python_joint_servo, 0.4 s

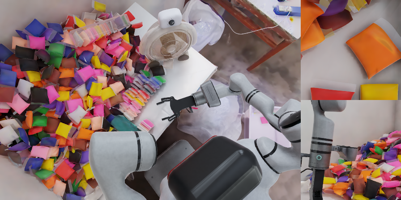R joints -4 103 -102 -65 -55 -75 57, 266 -88 120, 33 93 -14, 94 -33 4, 63. L joints -125 -108 55 -103 96 23 -134, 187 133 14, -12 -1 -99, 6 -100 0, 60. Camera 180 42 849, 21 -16 -97, -61 -79 0
right.servo_j([-0.071, 1.800, -1.787, -1.130, -0.957, -1.317, 0.999])
right.gripper.move(0.063)
left.servo_j([-2.186, -1.885, 0.956, -1.801, 1.682, 0.400, -2.346])
left.gripper.move(0.060)

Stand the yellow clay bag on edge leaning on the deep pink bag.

right.servo_j([-0.075, 1.836, -1.759, -1.016, -0.896, -1.402, 0.931])
right.gripper.move(0.064)
left.servo_j([-2.172, -1.868, 0.940, -1.801, 1.706, 0.375, -2.352])
left.gripper.move(0.061)
